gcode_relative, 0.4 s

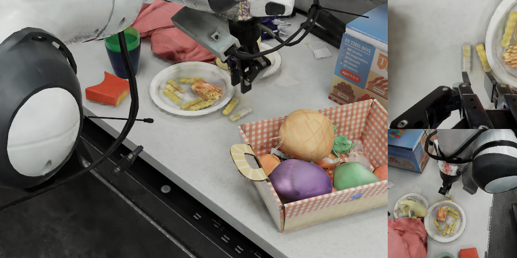R 811 24 82, 12 -3 -99, 33 94 1, 24. Camera 154 -315 632, 61 42 -67, 56 -83 0

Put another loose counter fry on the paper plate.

G91 G1 X0.0 Y0.4 Z0.0 A0.0 B0.1 C0.1 S23.6
